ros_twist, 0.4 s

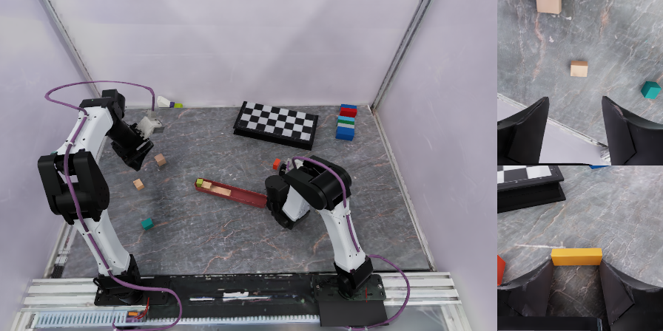R 383 -212 17, 81 -57 -11, -58 -82 0, 55. L 376 341 130, 16 -19 -97, -77 -64 -1, 59. Camera -189 -17 906, 57 -1 -82, -2 -100 0

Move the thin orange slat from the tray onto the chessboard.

right_twist: {linear: {x: -0.001, y: -0.002, z: 0.000}, angular: {x: 0.00, y: 0.00, z: -0.01}}
right_gripper: {position: 0.047}
left_twist: {linear: {x: 0.000, y: 0.000, z: 0.000}, angular: {x: 0.00, y: 0.00, z: 0.00}}
left_gripper: {position: 0.059}
